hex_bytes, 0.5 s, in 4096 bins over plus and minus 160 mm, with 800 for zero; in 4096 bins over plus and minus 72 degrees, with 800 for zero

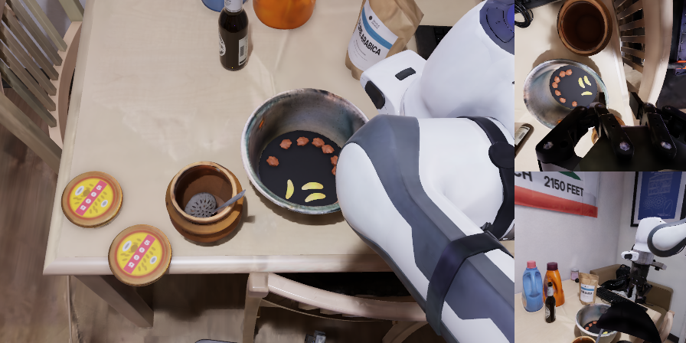R 186 610 265, -4 100 6, -25 5 -97, 40. Camera 853, 4 90 43, 100 -4 0

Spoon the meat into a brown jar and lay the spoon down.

50C82885788B77148E8BD
